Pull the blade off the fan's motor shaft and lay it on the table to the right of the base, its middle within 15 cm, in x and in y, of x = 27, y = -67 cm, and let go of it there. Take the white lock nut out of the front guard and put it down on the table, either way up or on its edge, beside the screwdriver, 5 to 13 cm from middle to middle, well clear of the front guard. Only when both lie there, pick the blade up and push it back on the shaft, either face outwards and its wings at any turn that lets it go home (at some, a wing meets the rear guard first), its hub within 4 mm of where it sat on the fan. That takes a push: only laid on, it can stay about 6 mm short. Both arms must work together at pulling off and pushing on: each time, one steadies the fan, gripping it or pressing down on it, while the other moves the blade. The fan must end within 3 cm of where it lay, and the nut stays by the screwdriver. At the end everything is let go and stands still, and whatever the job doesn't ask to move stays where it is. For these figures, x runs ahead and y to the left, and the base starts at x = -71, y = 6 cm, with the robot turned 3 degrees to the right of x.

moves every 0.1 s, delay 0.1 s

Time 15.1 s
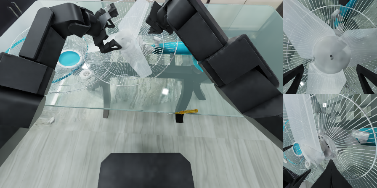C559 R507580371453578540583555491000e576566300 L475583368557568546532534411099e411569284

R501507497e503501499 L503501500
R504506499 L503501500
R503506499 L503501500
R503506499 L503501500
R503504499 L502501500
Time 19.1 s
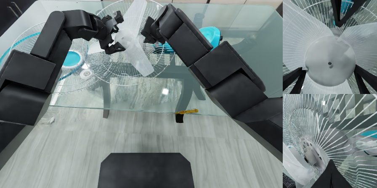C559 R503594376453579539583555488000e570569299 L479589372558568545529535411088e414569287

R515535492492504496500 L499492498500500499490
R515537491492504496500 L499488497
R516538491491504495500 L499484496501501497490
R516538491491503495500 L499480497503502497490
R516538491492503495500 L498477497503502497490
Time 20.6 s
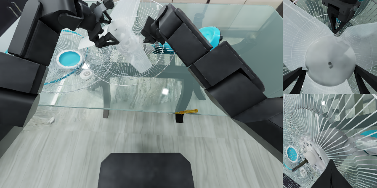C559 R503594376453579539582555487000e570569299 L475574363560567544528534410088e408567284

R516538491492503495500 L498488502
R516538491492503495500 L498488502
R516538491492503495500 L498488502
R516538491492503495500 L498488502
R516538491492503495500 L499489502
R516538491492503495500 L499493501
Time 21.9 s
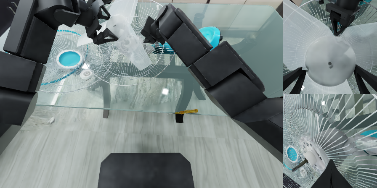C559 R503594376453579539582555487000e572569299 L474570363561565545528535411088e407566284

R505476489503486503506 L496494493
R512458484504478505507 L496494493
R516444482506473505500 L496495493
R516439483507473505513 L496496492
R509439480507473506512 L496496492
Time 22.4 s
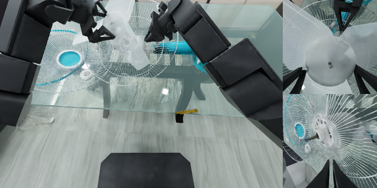C559 R505582365435574517576563517008e580566299 L473566361561565545528536411088e405565283

R495448474506474506522 L497499493
R488455470505474505517e513471511 L498501494
R483460469505473506526e508469513 L499504496
R485467471507473502519 L499505498
R478490478503484501507 L500506499
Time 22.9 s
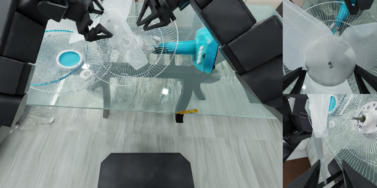C559 R499560350425564485548570553044e586556303 L472563359561565546528537411088e403564282

R470510484502495499500 L500506499
R467519485501498499491e491493506 L500506499
R472524486500498499492e495491505 L500504499
R485522491501498495478 L500504499
R492508498502499498482 L500504499
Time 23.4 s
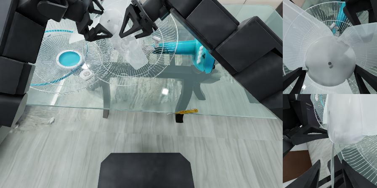C559 R485566342426563478542570558030e581554305 L471564359561565546528536411088e403564281

R496502500502499499470e502489504 L500503499
R497501499501500498480e502489504
R502499500502499497493
R502496500
R502496501
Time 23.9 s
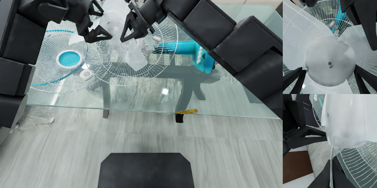C559 R484568342425563478542570557003e581553306 L471565358560566546529536411088e403565281

R502496501
R501496500
R500496500
R500497500
R500497500
R500497500
R500497500
R500497500
R500498499
hold
L500500500500500500514
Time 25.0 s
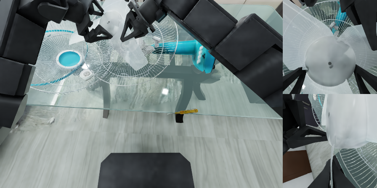C559 R484567342426564479543568559003e581552306 L471564358561565546529536411088e403565281

L500500501499499500513
L499500501499499500511
hold
hold
hold
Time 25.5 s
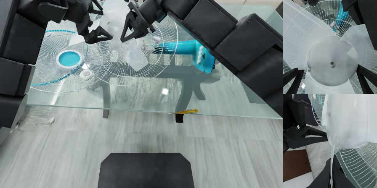C559 R484567342427565478542568559003e582552306 L471564359560565546529536411098e402564280

hold
L497493496
L493487492
R517492501499505501498 L485480488
R533484501499509502498e537488491 L479473485
R554475500499512504498e556486482 L471480486501499502500
R565473500500514502498 L466488487500498501500e469478480
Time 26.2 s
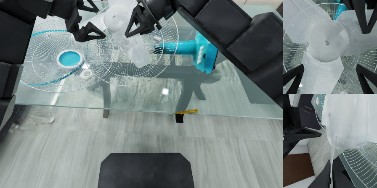C559 R495561342422561485546571553003e592550302 L465557352561566544529532410098e396560276

R565471497500514504498 L461498488497496500500e468480475
R563473495500514505498 L458505486496497502500
R566483495498515504498 L462506487495497500500
R570491495497515504498 L462510487494497500500
R574498498498516504498 L458509488495496500500
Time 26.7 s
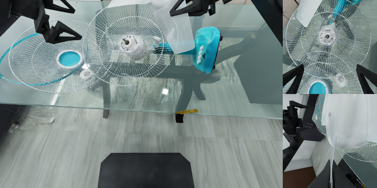C559 R527545342416554506552576540003e618545286 L448557345560568541532527409098e383552266

R577501499498517505498 L457506490495495499500
R578507499496517505498 L457507489495495500500
R578509500496517504498 L458507489495495500500
R578509501496518504498e522507449 L458508488494495499500
R581510502496519504498e517510452 L457509489494495499500
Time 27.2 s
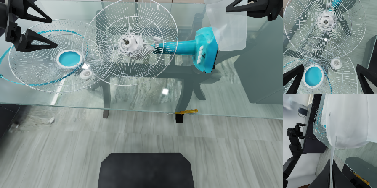C559 R560543341416547526553580527003e635544263 L431559339560570539536520409098e376547256

R581510503496518506498 L459515490493495499500
R583510501495518505498 L461519491493494499500
R586509503495519504498 L472528494492494499500
R586510502495519505498e504507471 L481533497492494499500
R585515502495520506498e498517477 L494535500493496499496
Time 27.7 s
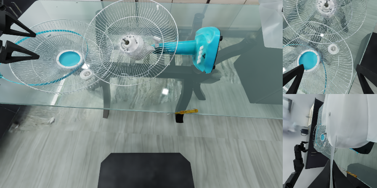C559 R602544341424543549552585507003e642544242 L415569335559573534543507410098e373545249

R581518502497521508498 L502537503494497499500
R572538500495521508498 L512535506495497498495
R569550499494522508498e492525485 L513534506495497498500
R554564498494520508498e485537488 L513533506495498499500
R538571499496519510498 L512533507495497499500
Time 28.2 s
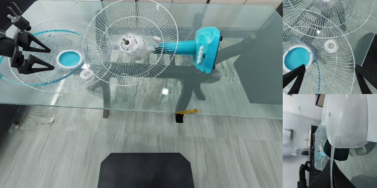C559 R635556343442534574541591491003e640553234 L420585337559575530546500411093e377552251

R525583496494517508498 L513535506495497499495
R520582494494516507498 L514536504494497499495
R517582494495515507498 L511529503495498499500
R516582494495515507498e474537498 L508522502497499499500
R512570493495511505498e478530501 L502515500
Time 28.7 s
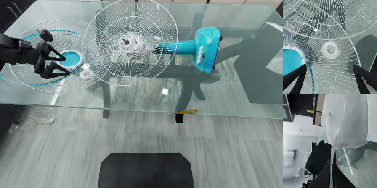C559 R644591344460532586529593478003e631569231 L425597340559575529550494413089e382559255

R507554493496507505498 L501510499
R505540494496504502498 L499506499e499498500
R505531495497502501498 L500505499e499497500
R501525497 L498506498
R498522498497500501498 L497503499
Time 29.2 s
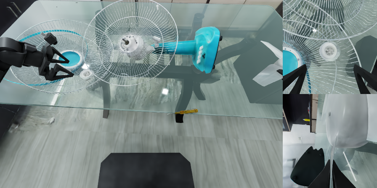C559 R647606342465532588524594475003e626576232 L427599340560575527549492413089e382560255

R498516497 L497501500
R498511498 L498501500
R498508498 L498500500
R497508498
R497508498
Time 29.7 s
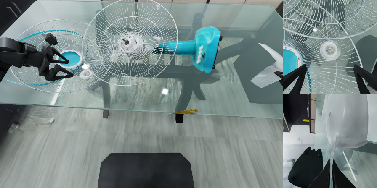C559 R647608342465532588524594475003e625577233 L426599340559576528550493414089e382560255

R498508498
R498507498
R499505499
R499503499
hold
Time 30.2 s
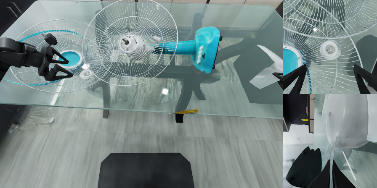C559 R647610342465534587524593473003e625577233 L426599340559576527550492414089e382560255

hold
hold
R500500500500500500516 L504506502501500501500
R500500500500500500516 L509511505
R500500500500500500535 L519517507503500500495
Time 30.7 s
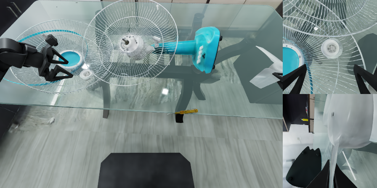C559 R647610342465534587524593474016e625577233 L425601340557577528550495414089e383562256

R500500500500500500524 L526526510504500500495
R500500500500500500535 L528524507502501497500
R500500500500500500524 L522520507
R505500488500500500516 L514516508
R509500477500500500505 L514514508
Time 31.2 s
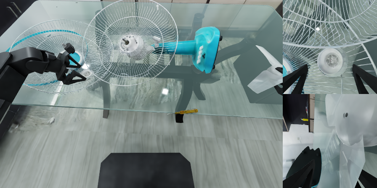C559 R646610342464533587524594474063e625577231 L434613344556577531550499413084e389568258

R515501465 L512509506
R517500460 L509505504
R516483473491501491516 L505501503500500499480
R510469486483500482516 L504499502500500499480
R502454499481496475524 L506498502500500499467
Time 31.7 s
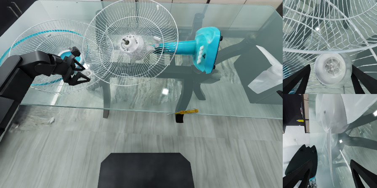C559 R653609328470548582529587460078e630571224 L436616345556577531551498414063e392571260

R496454505481494476516 L506498502500500499478
R494465512480494477514 L506498502501501499474
R499474517479496477508 L505498502501500499474
R504479528480496478500e513464550 L498492499500500499474
R508487533480496478500e504472559 L492486496
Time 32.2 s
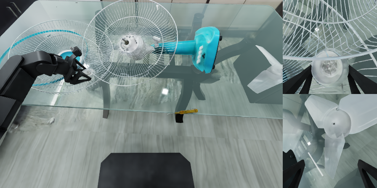C559 R655596332493581558558550436099e640552231 L438616345557577530550497413062e392571260

R512496535479499480500 L481479491
R517504532477500479500 L470473487
R511507527483501486500 L470463488
R505510519488501491500 L478460488
R508508504493502495500 L488467491
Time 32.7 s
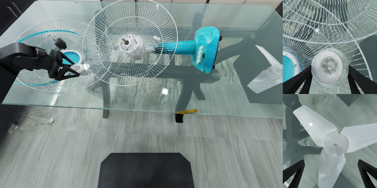C559 R661592349524593527570502429099e638543259 L428601341558576531551496414062e385564256

R504505500497502500500 L493474495
R503501498 L500486497
R502500499 L500493499
L499496500
L499497499
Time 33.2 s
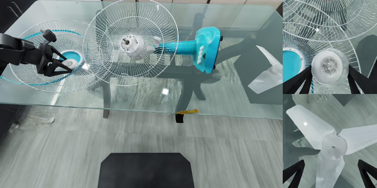C559 R662593348525594524569500428099e636542263 L427595340557576530550497414062e381560254

L498497499
L498497499
L499497500
L500498501
hold
hold
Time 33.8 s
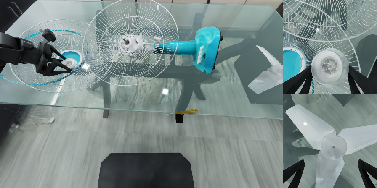C559 R662594348525594524569500428099e636542263 L427595340557576530550497413062e381559254

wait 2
R500502499 L512500496500499500490
R501504499 L525500493
R501507498499499500500 L546500485501500500490
R502511497 L558505480500499500490
R502513496 L569505477501501499490
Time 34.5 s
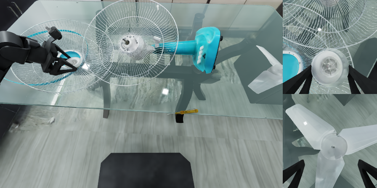C559 R662594348525594524570500428099e636542263 L436593339554577534555498417062e382562253

R501515495499499500500 L569500479
R500517495 L566500478501501499490
R500518494498499501500 L565502478501500499490
R500517495 L568503476500500498490
R499517495498499501500 L567502477500500498490
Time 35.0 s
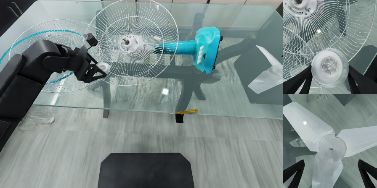C559 R664598348525594524571499430099e636543262 L468594331551577538560499420062e395577255

R498516496 L567500477501501498490e535525512
R498513497 L565501477500500498490e536522513
R497512497 L563501477500500500490
R498511497 L566498479501500498490
R498511497 L567497479500500497490
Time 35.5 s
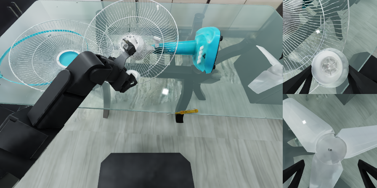C559 R664601347524594524572499430099e636544263 L497594323549577541563501422062e414589261

R498511497 L564499480499499498490e549515515
R497512497 L564500479500499498490e549511515
R497512497 L562500479501500500490
R497511498 L563497483500499498490
R497511498 L564499483499499499490
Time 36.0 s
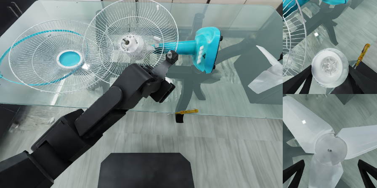C559 R664603347524594523572499430099e635545263 L527593315549575544567501425062e438596266

R497511498 L557511484498498500490e551505503
R497511497 L553520484e542503499
R498511497 L537532489
R498511497 L526537493
R498511497 L517543493498499502490
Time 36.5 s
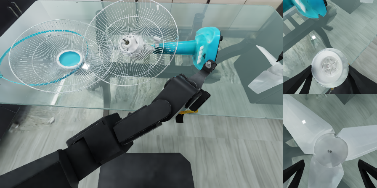C559 R664605347524594523572499430099e635546263 L548600311549574546567501426062e456598267

R497511497 L514547492497499502490
R497511497 L503533498497499502490e497501497
R497510497 L493520503e490498504
R497508498 L486510509
R498507497 L481505515
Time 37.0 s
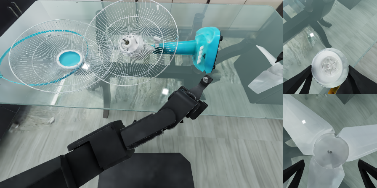C559 R664606347524594523572499430099e634547263 L549614310548577543568499426062e455599265

R498507498 L482502515
R497507498 L482501516
R498506498 L482501516
R499503499 L482501516
L489502511
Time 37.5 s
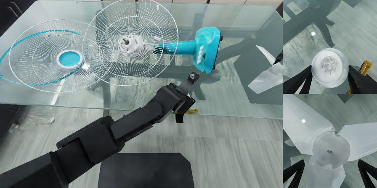C559 R663608347524594523572499430099e634547263 L541616315547577543568500426062e449598267

L495502507
L499501503500499499514
L499500502500499499514
L498501502500499500512
L498501502
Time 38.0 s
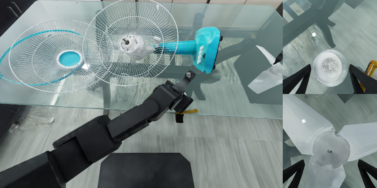C559 R663608347524594523572499430099e634547263 L540616317547576544568500427073e447598267

L498501502
L498501502
hold
hold
hold
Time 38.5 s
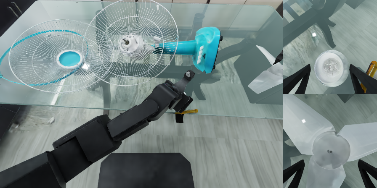C559 R663608347524594523572499430099e634547263 L540616317547576544568500427073e446597267

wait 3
L496489495
L491478491
L489466489
L488462489502500498500
L491455491502500497500
L494448494502501497500
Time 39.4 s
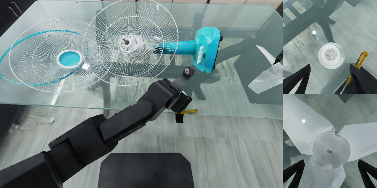C559 R663608347524594523572499430099e634547263 L535607312546578542568499427073e444597267

L498452499504501497500
L501459502504500497500e502487523
L503477498e502491515
L506486497503503499500
L504496495
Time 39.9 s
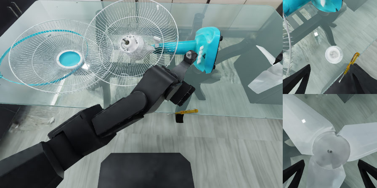C559 R663608347524594523572499430099e634547263 L532592313546577545570500428073e444593273

L504498494
L504498495
L504498494
L503498496
L502498498
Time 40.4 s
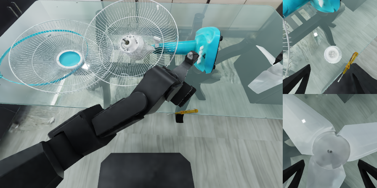C559 R663608347524594523572499430099e634547263 L532592312547577544569500427073e444593274

L501499499
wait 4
R500503500 L490499502502504503500
R500506500 L480500503504507506500
R500511500 L460500511508510511500
R500514499 L450501512509514514500e438463521
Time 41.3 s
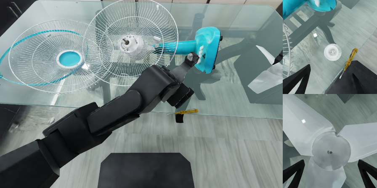C559 R664609347524594523572499430099e634548263 L529592311547578542561505421073e438590275

R500515499 L446499515511514514500e435455520
R500514499 L447498514512514515500
R500512499 L458500509509512512500
R500512499 L466501507506510509500
R500508498500501501489 L469500508506509508494e468467504
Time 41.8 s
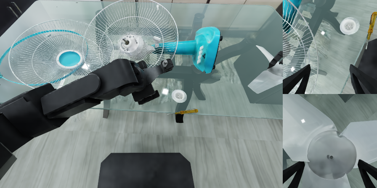C559 R664616347524594523572499431099e632550265 L507592315541581542535529411073e412573281

R500504499500501501489 L467500509507508509494e468465503
R498504499499500501472 L465500508507508510493
R498504498499500501478 L467501507505508509500
R498504499499500501473 L468501506505509509494
R498504499499500501473 L466500510506508509495
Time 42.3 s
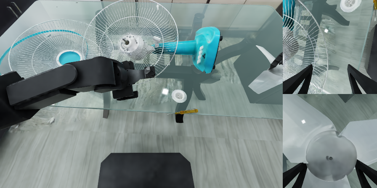C559 R664616347524594524571500430088e632551265 L492593316537582543510542410063e397558280

R498496499499500501473 L466501510506507510494
R498488499 L465502510507507510500
R499476500 L466501511507508509494
R501466502 L463502512506507510495
R505465504502499497490 L463501514507506510494
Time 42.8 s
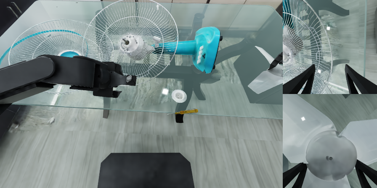C559 R662614345520596520571500429088e632550264 L478593318534583544487551415053e388547276

R506467506503499497490 L464501512506507509500
R503476507503499498490 L464502510506507510494
R503482507503499498490 L463501512507506510500
R504485505 L465501510506507509495
R504485504 L464501510506507510500
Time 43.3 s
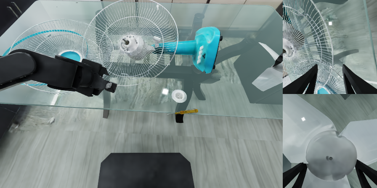C559 R662610346521595521571500430088e634548263 L464594321530583547464556425045e381539270

R504485504 L470500510505504508500
R505485504 L477500508503502505500
R504488504 L485500506502501503500
R502493503 L489499505501499502500
R500498501 L492499506
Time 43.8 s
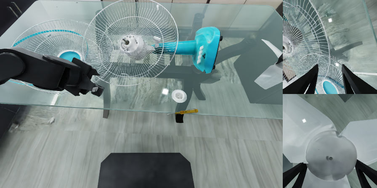C559 R663606347523595523571500430088e635547263 L457595322528583549456556430044e378535267

L493499506
L493500505
L493500505
L494499504
L496499502
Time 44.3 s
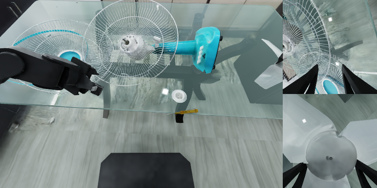C559 R663606347523595523571500430088e635546263 L456595323527583549456556430044e378535267

L498499501
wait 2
R496484501500497499490 L501503503500499500500
R491468501500494498490 L502506504500498500500
R485444505503490496490 L505512506500497499500
R479431507504487495490 L509517506499497498500
